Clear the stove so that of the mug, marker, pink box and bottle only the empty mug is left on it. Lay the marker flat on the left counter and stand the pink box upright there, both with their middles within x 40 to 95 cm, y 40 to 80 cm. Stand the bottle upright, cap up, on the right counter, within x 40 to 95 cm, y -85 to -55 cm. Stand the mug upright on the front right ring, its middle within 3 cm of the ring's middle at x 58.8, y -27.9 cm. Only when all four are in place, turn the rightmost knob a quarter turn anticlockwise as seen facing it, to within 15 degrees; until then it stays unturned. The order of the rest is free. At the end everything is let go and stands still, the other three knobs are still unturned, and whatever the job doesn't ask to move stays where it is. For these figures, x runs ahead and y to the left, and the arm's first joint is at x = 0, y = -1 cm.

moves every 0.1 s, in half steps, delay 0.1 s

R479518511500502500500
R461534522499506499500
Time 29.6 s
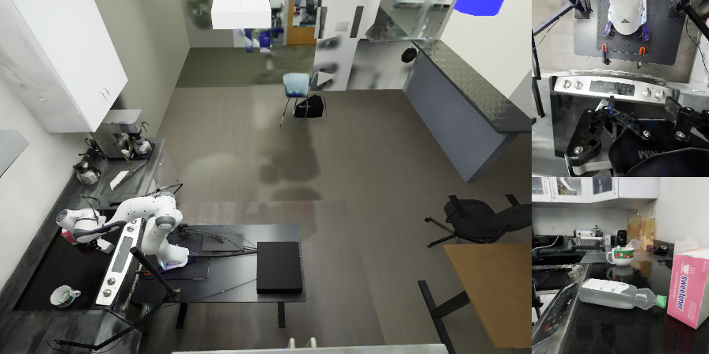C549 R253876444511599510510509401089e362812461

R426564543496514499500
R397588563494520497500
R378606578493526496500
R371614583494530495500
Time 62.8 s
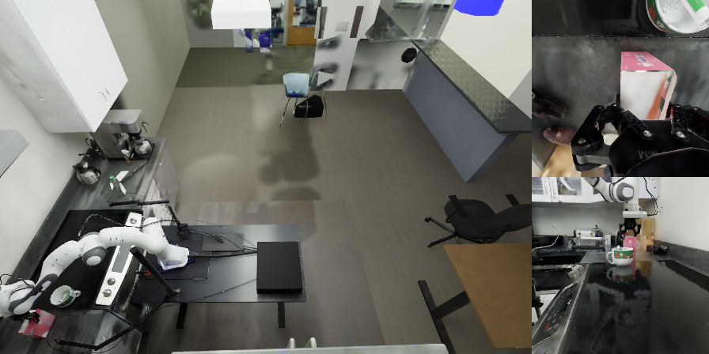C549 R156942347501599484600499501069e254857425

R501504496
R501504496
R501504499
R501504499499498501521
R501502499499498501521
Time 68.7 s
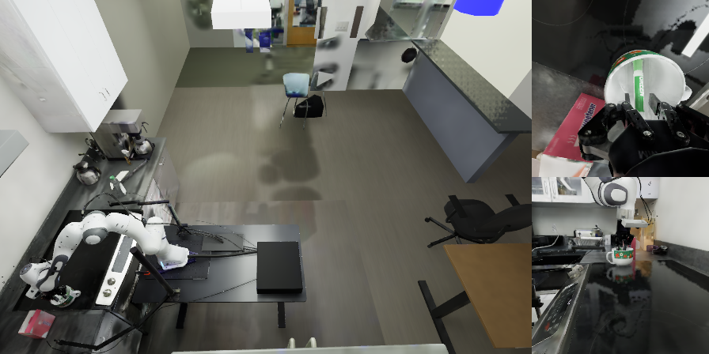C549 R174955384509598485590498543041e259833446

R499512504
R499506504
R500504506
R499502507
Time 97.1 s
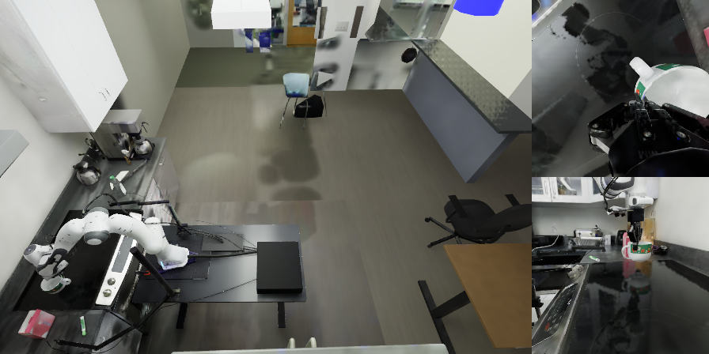C549 R161946419497600495444495417005e267826444

R531496615499516499495
R547494656498524496495
R561490683496534496495
R570486688494540497495
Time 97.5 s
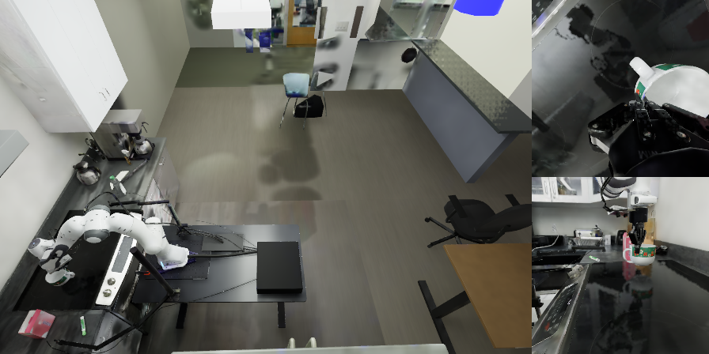C549 R162948435499600498437498422005e267825448

R574486681493546499495
R573488672494552500495
R571490665496558504495
R569492662497562506495
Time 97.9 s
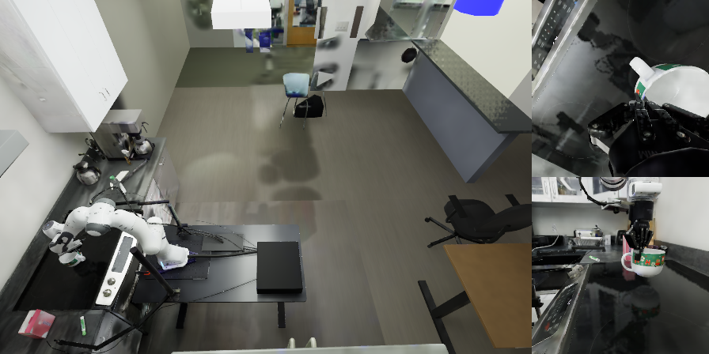C549 R169947466502600499421501439005e270821456

R566494663496564507495
R564494664496564510495
R562496664498562511495
R560496666496560513495
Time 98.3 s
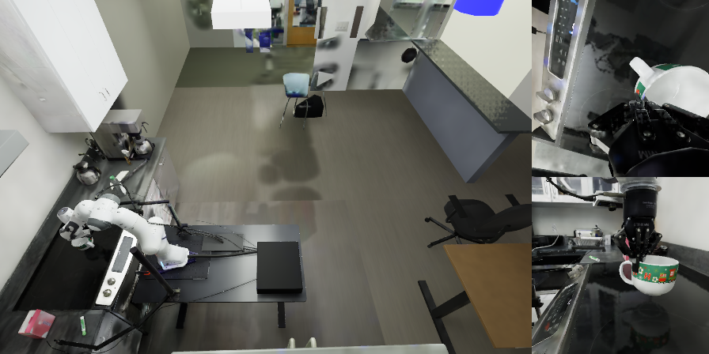C549 R177948494501600500406501466005e272819463

R555500653496552513495
R551502643496544513495
R536514606498532511495
R523526573499520510495
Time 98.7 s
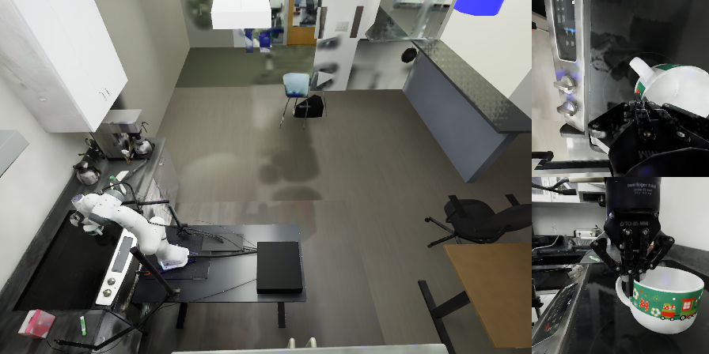C549 R186948520498600500400498490005e273818470

R510538534499510507495
R500546508499504507495
R496542496499500507495
R494534495499498507495
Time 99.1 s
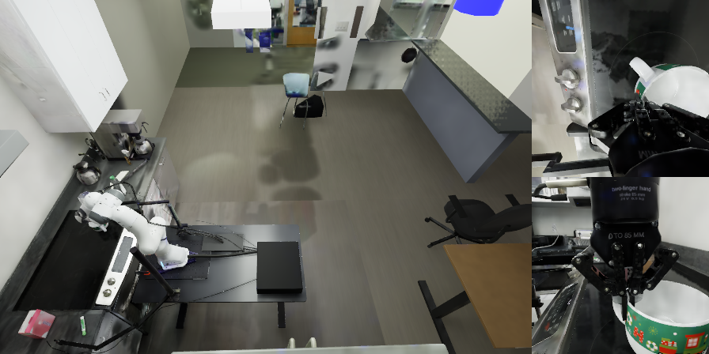C549 R188952527497600500400497498005e272820472

R496520499499498507495
R496508502499498507495
R494502503498498509495
R496500502498498509495
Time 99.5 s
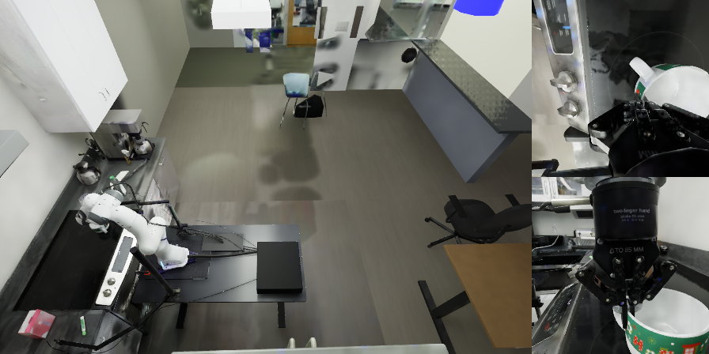C549 R188956526498600501400498498005e270822472

R496500502498498509495
R497500503499498507495
hold
hold
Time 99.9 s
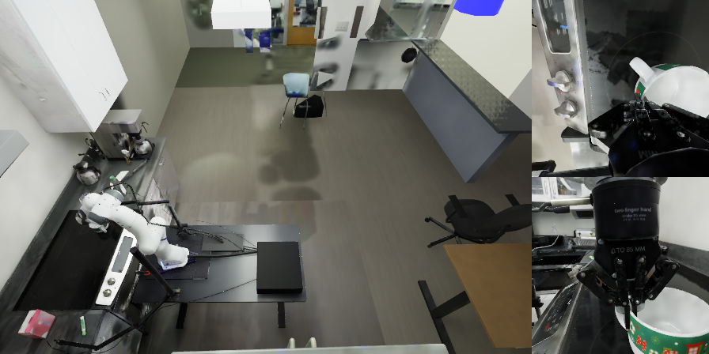C549 R187956526495600500400495497005e270822473

R504502496
R504500496
R503498494
R503496497
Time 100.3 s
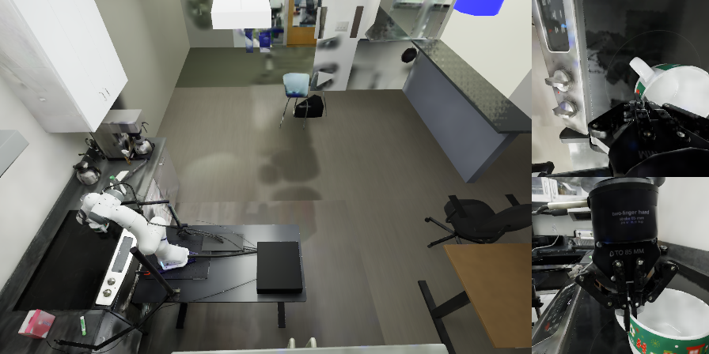C549 R187956527494600500400494497005e270822473

R503496497
R503496497
R503496497
R503496497
R503496497
R501496499
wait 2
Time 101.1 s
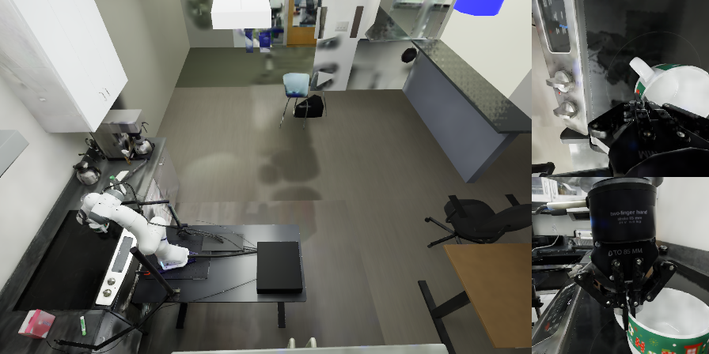C549 R188956526494600500400494497005e270821473

hold
hold
hold
hold
R500500500500500500535
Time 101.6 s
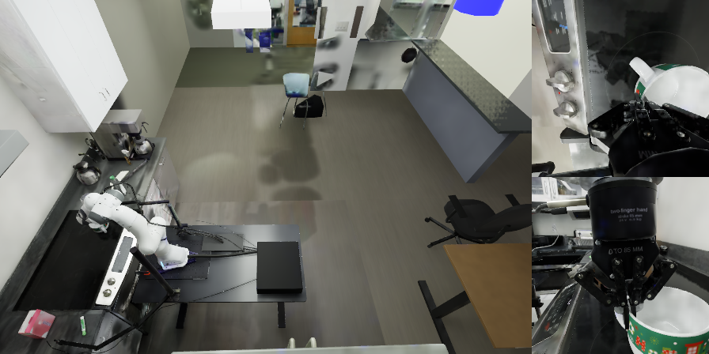C549 R188956526494600500400494497005e271821473

R500500500500500500535
R501500499500500500533
R504508498499500499523
R508494500500500497514
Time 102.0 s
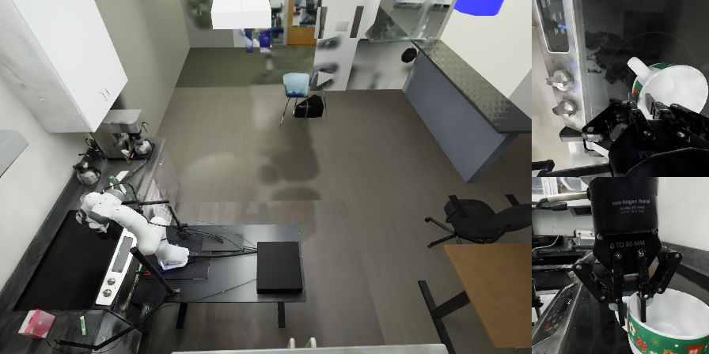C549 R187954526493600500400493497031e271820473

R511474499500500497505
R514440502497504500500
R522412506494508503500
R553398522485528516500
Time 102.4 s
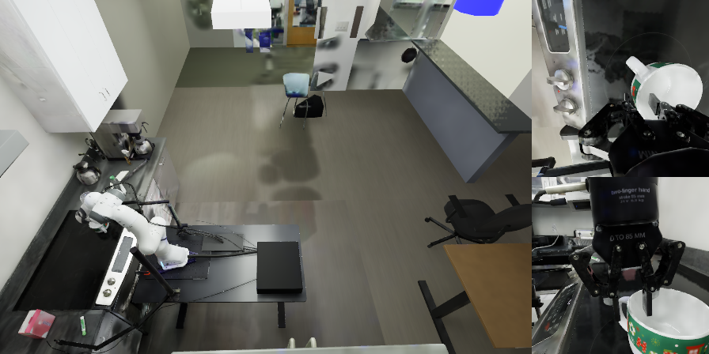C549 R186950527491600500400491498041e274819473

R582394537477546528500
R610418543466566534505
R621442548461574537505
R619478541459580533505
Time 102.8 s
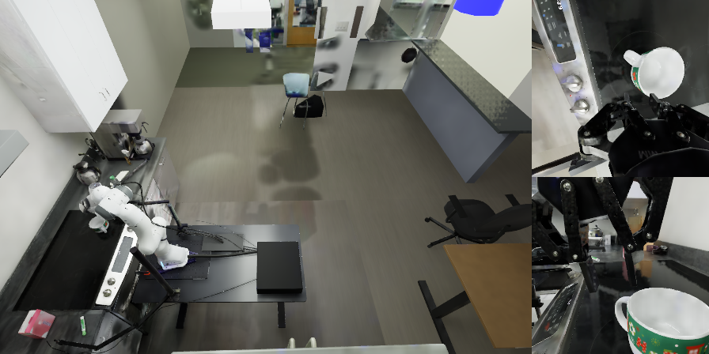C549 R196936533477597492405479523044e287811474

R614506536460582529500
R603534529461584519500
R595550527462586512500
R589564527463588505500
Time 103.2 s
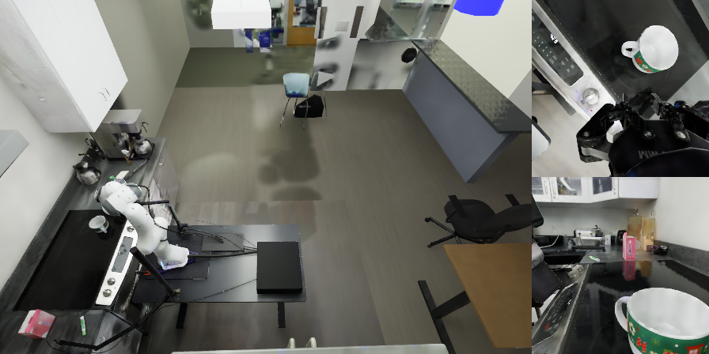C549 R213936538457589484427477565046e299807477

R585572529466592499500
R584588530469596493500
R586604533471598487500
R571612529478582485500
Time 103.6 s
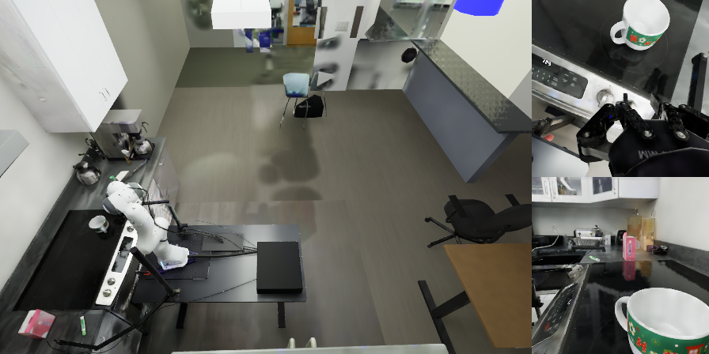C549 R226946540449586490464490593046e299807478

R555614529485566484500
R518606527491542486500
R488598525497524489500
R472582528500512492500
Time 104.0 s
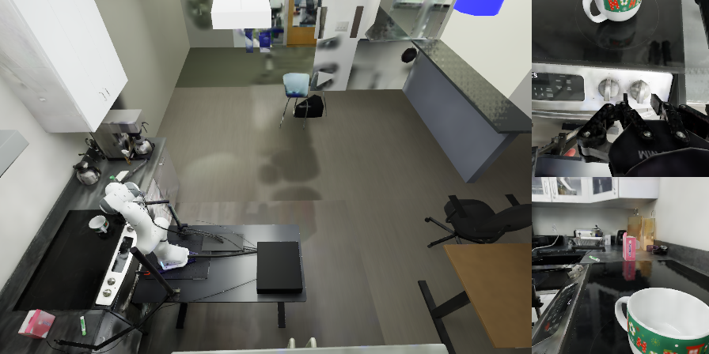C549 R235960541451587497494500600046e291811481

R469570531503506494500
R473556532504502496500
R480544531
R484532529
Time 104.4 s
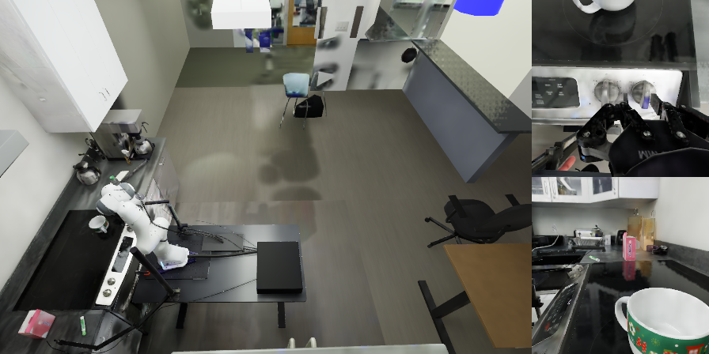C549 R232968541453588497497501600046e283816484

R487522526
R488516525
R490514523
R491512522
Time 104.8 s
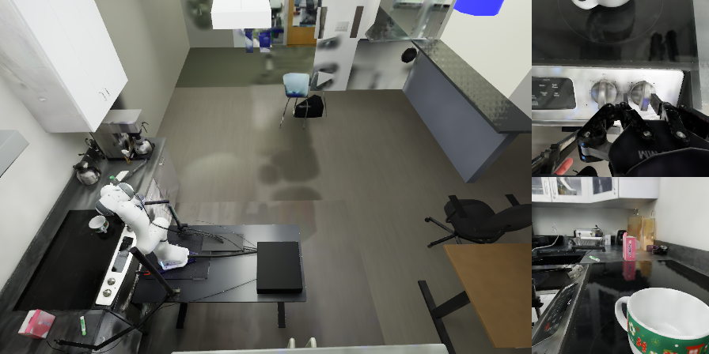C549 R231970542454589498497501600046e280817484

R494512519
R496512513
R497508506
R499504501
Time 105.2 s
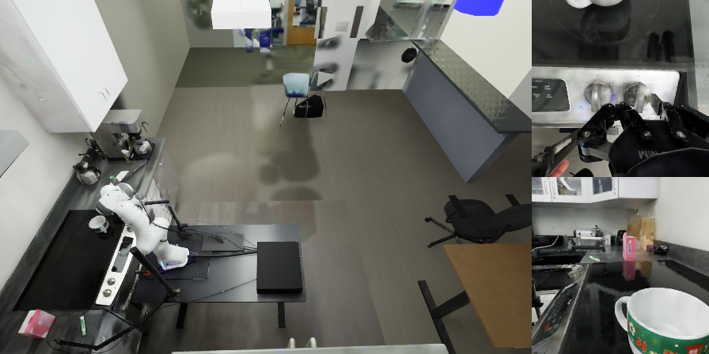C549 R230971544454589499497500600046e279819485

hold
R500496497
R501494499
R501494499
R501494499
R501494499
R501494499
R501494499
R501494499
R501494499
R501494499
R503496497
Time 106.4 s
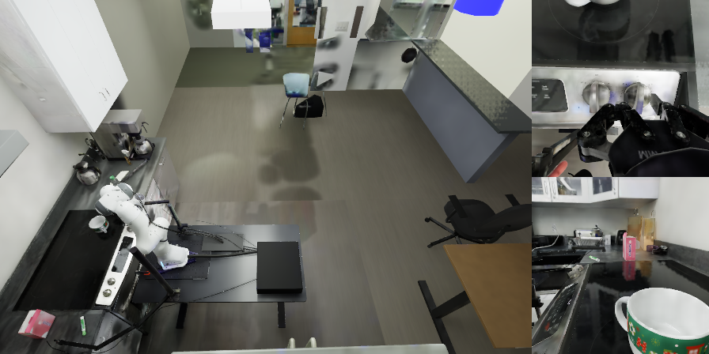C549 R230972545454589499497499600046e278819486

R503498497
R504500496
R504500496
R503500497
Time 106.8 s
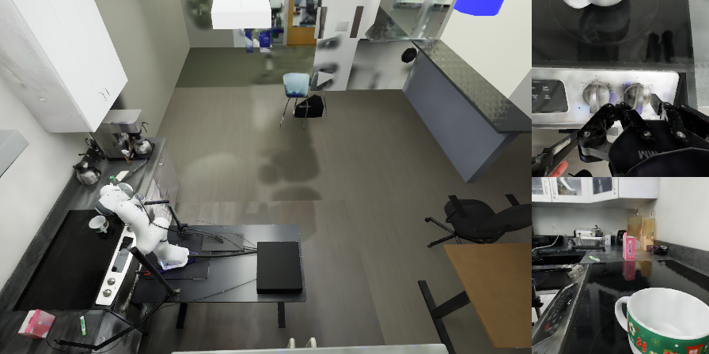C549 R229971544454589499497499600046e278819486

hold
hold
hold
R500500500500500500460
R500502500500500500460
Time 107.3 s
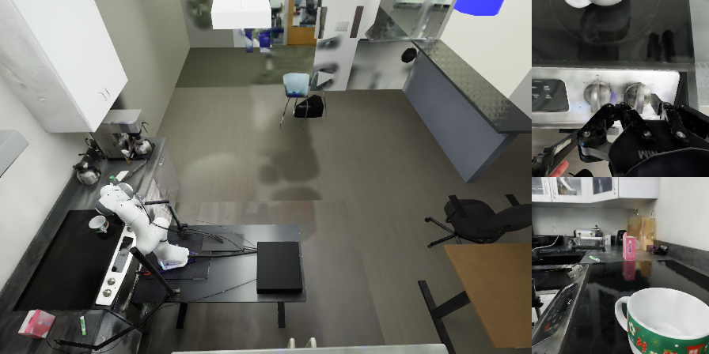C549 R230971544454589499497500600045e279819486

R500502500500500500460
R500502500500500500467
R500502500500500500476
R500502497500500500486
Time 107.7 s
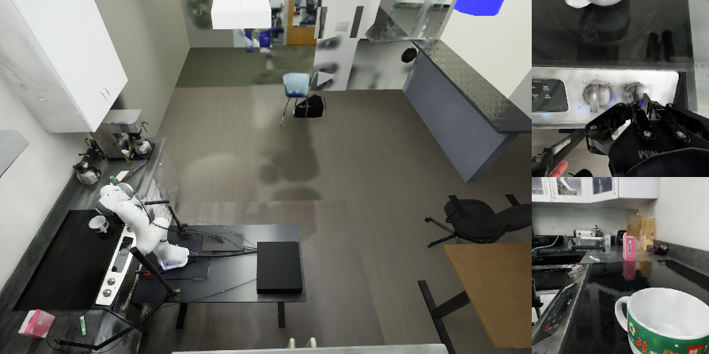C549 R230971545454589499497499600015e279819486

R500502497506488500486
R500502497511476499486
R500502497521456500490
R500502497530442500490
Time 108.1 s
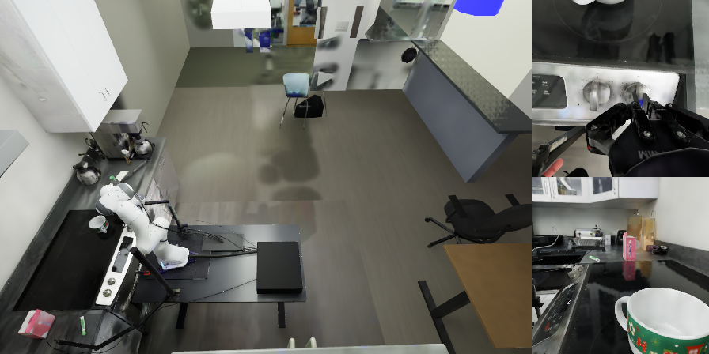C549 R230971545454589499490496599015e279819486

R500502497537428501490
R500502497543418501490
R500502497545414501490
R500502500545412501490
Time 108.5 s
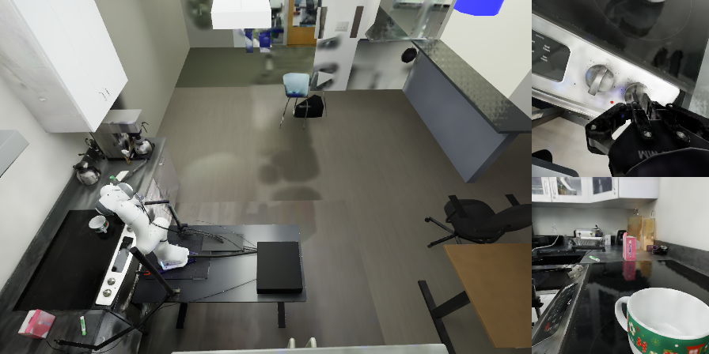C549 R230971544454589499456478587015e279819486

R500502500547410502490
R500502500547410502490
R500502500544414502490
R500502500543418501490
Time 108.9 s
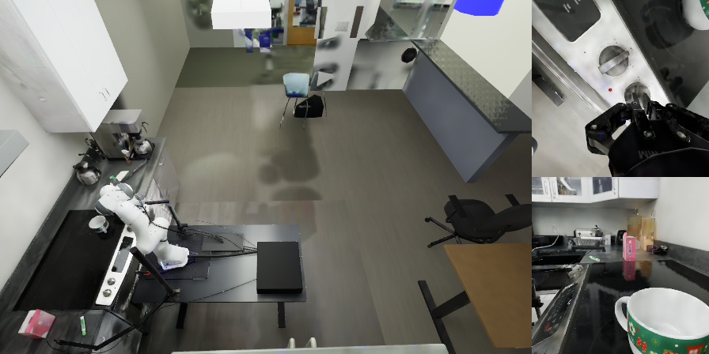C549 R230971544454589499424461551015e278819485

R499500501537430501490
R497500500531442501490
R497500500523456502490
R497500500517466502490
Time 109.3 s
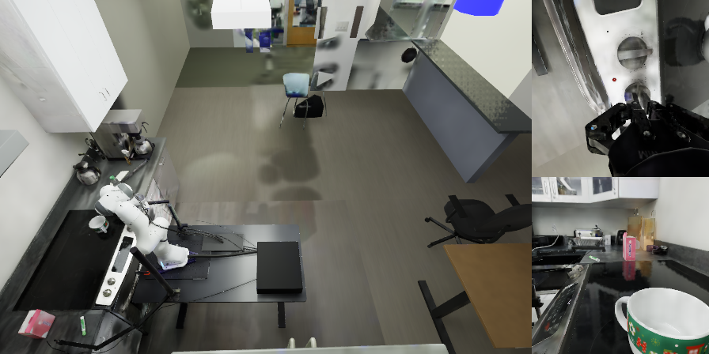C549 R230971544454589499412455514015e278819485

R497500500513476501490
R497500500510480501490
R497500500506488503490
R497500500504492501490
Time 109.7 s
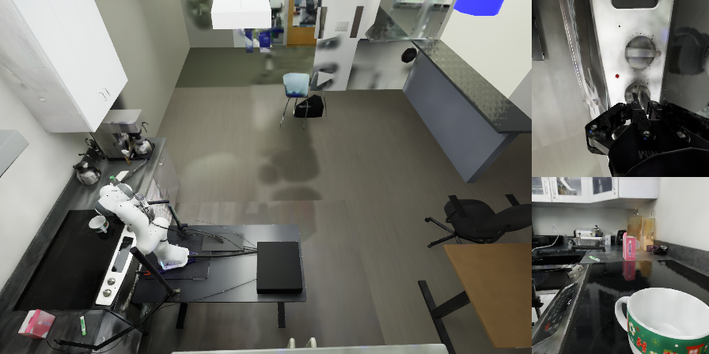C549 R230971544454589499411454500015e278819485

hold
hold
hold
hold
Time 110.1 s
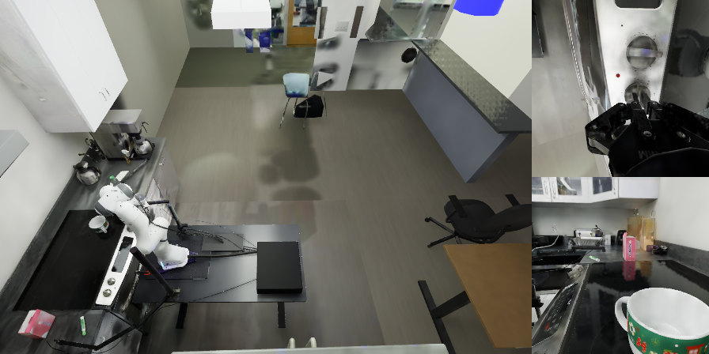C549 R230971544454589499411454497015e278819485

hold
hold
R497500500499500501528
R497500500499500501528
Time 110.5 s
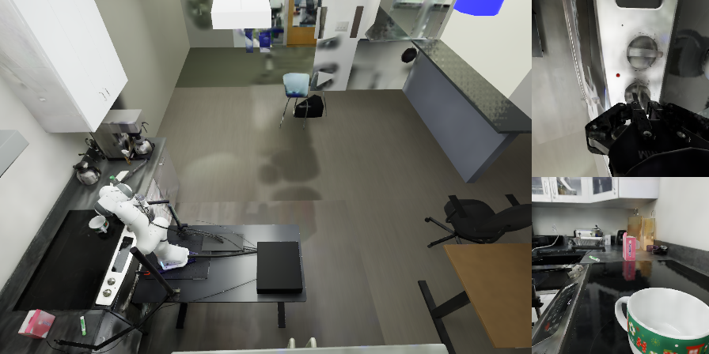C549 R230971544454589499411454497015e278819484

R497500500499500501527
R500500503500500500518
R509484502500500500509
R519468503
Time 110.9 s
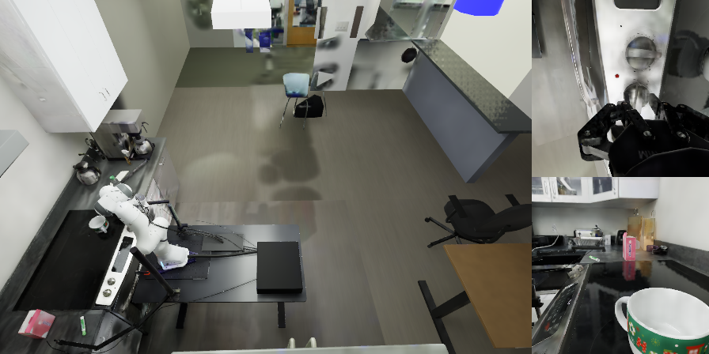C549 R230971544453588499412453497042e278819484

R538430502
R555398499
R556388495
R552390490
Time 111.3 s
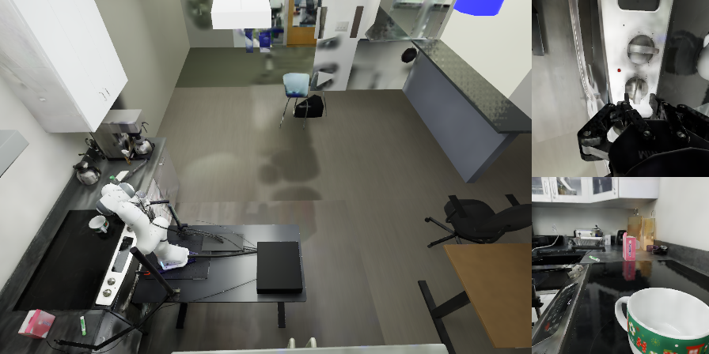C549 R234965546453588498412453495043e284815483

R536420487
R523452486500506497500
R517478491500504494500
R513494495500504492500
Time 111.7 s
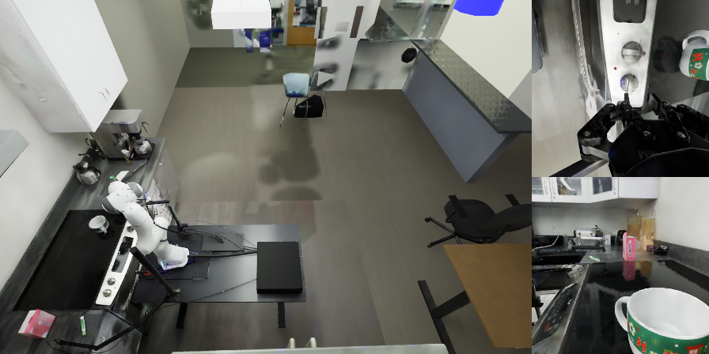C549 R238953545450587498413450496043e297808480

R511500502501504490500
R509500505502504491500
R504498504503504494500
hold
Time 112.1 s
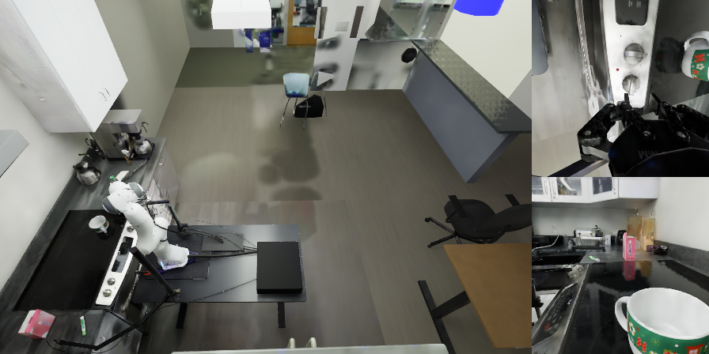C549 R240953544453588498412453496043e299807479

hold
hold
hold
hold
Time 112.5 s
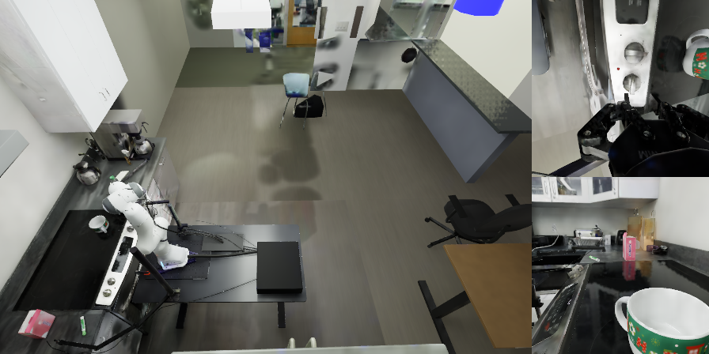C549 R240953544454589499411454497042e299807479

hold
hold
hold
hold
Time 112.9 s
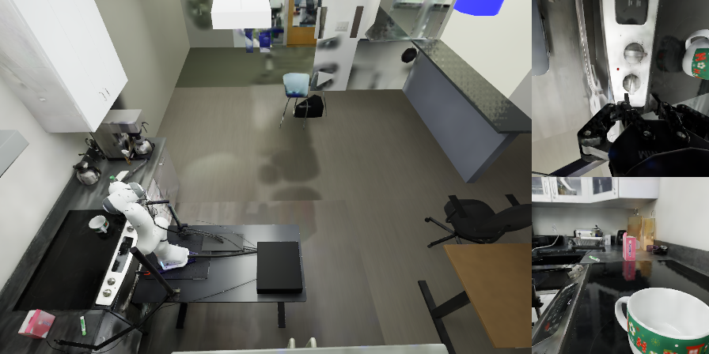C549 R240952544454589499411454497042e299807479

hold
hold
hold
hold
